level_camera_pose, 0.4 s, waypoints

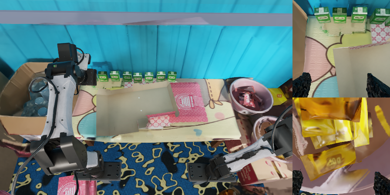R 659 770 236, 2 100 0, 92 -2 -39, 81. L -252 590 487, 0 82 57, 100 0 -1, 64. Camera 854, 1 83 55, 100 -1 0
R665693309502600500592498461081 L437647372500582557600500499064

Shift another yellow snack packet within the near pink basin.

R672690331499600500590501456080
